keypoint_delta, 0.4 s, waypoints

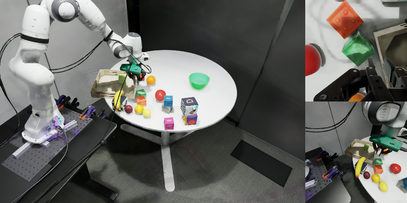R -100 912 1250, 1 100 3, -93 0 36, 23. Camera 1039, 1 65 76, 100 -1 0

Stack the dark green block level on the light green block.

R529521499534500441463501549
